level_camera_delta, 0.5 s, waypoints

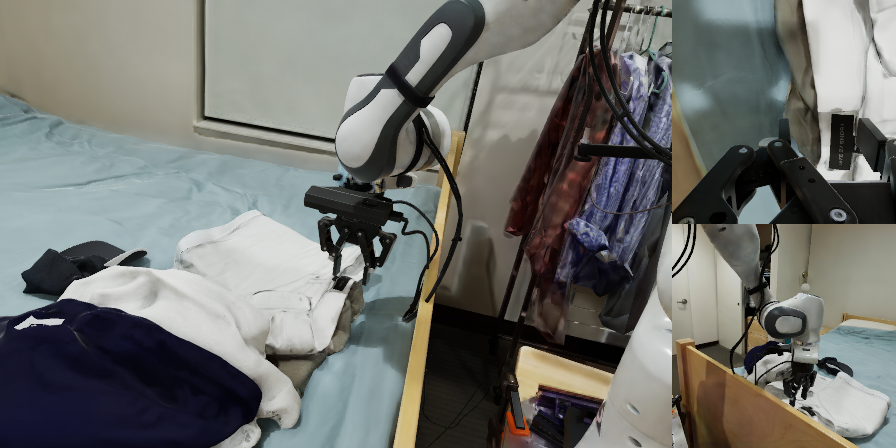R 75 422 750, 1 100 -1, -92 2 40, 53. Camera 522, 4 40 92, 99 -11 0

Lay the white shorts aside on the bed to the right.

R498551502502498502459
